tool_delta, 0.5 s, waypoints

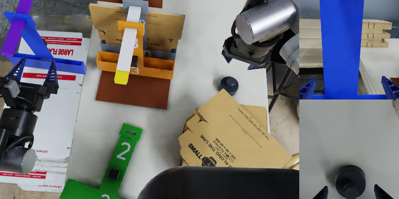R 266 784 413, 8 97 21, 93 0 -36, 59. L -317 750 405, 17 -9 98, 98 -6 -17, 84. Camera 891, 0 93 36, 100 0 0

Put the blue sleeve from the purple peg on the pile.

R500500500500500500501 L494489503502503507501
